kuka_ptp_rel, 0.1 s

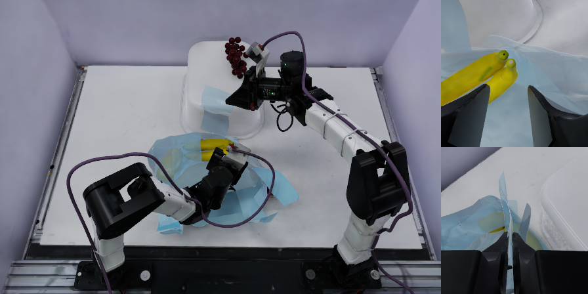R joints 21 104 84 -3 -48 7, 412 -9 258, 31 92 -26, 83 -39 -40, 6. L joints -58 107 39 52 -38 5, 323 -7 92, 92 -32 -22, -37 -90 -24, 42. Camera -168 12 974, 51 1 -86, 0 -100 -1

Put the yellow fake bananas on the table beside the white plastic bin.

R: GRIP(0.0)
L: PTP_REL {A1 0.24, A2 1.63, A3 1.91, A4 -0.51, A5 -1.27, A6 1.08}
L: GRIP(38.0)
